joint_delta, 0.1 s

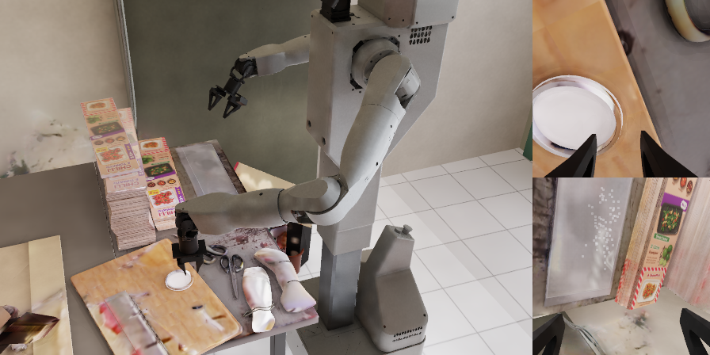R joints 58 -46 -40 120 35 18 40, 343 -509 204, 61 19 -77, 73 23 64, 89. L joints 56 37 -81 -72 -13 28 68, 630 197 51, 0 1 -100, -99 13 0, 34. Torso joints -147. Base. Head 3 57. Camera 853 1542 1321, -27 -78 -56, -94 33 0

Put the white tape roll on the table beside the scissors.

L492491497517500493489502
